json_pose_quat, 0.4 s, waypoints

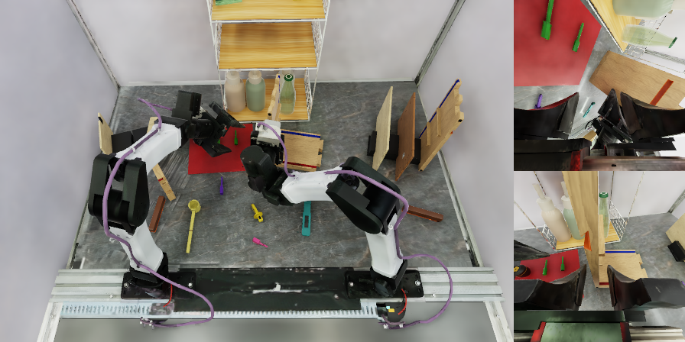R 397 -6 125, 97 -18 -13, -18 -98 0, 43. L 409 107 125, 49 -51 -71, 46 -54 71, 82. Camera -189 12 955, 50 2 -87, 0 -100 -3
{"right": {"position": [0.397, -0.006, 0.125], "rotation": [0.060, 0.750, -0.066, 0.655], "gripper": 0.043}, "left": {"position": [0.409, 0.107, 0.125], "rotation": [0.352, 0.864, 0.327, 0.153], "gripper": 0.082}}

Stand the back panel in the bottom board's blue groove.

{"right": {"position": [0.342, 0.003, 0.135], "rotation": [0.066, 0.748, -0.073, 0.656], "gripper": 0.044}, "left": {"gripper": 0.084}}
